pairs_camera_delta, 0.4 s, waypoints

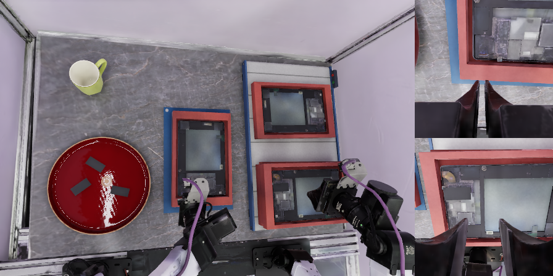R 324 162 755, -21 -37 90, 97 1 23, 39. L -67 208 805, -25 -40 88, 96 -1 27, 4. Camera 900, 23 -13 -96

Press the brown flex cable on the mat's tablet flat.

R: position x=+0 y=+1 z=+0 rotation rx=+0.1 ry=-0.2 rz=-0.1 grip=+1 | L: position x=+4 y=-26 z=+30 rotation rx=+1.9 ry=+1.3 rz=-0.7 grip=-1
